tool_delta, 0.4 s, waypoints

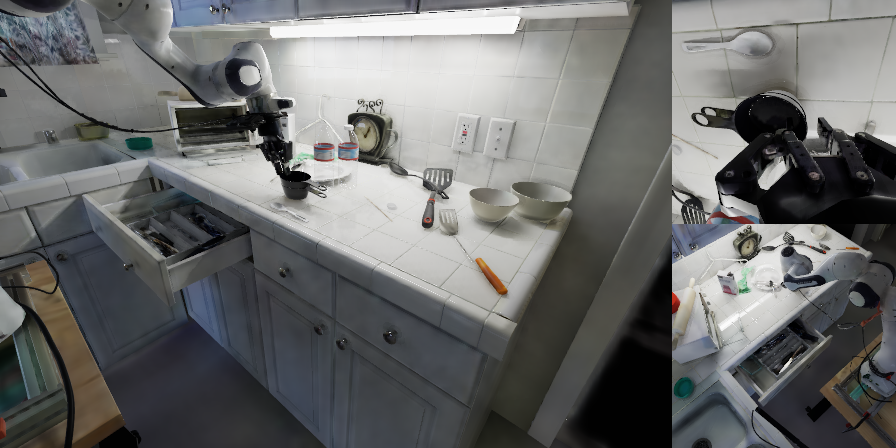R -157 322 957, 23 97 -6, -71 21 68, 31. Camera 605, 1 46 89, 100 -1 0

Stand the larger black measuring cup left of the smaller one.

R494501510499497500501
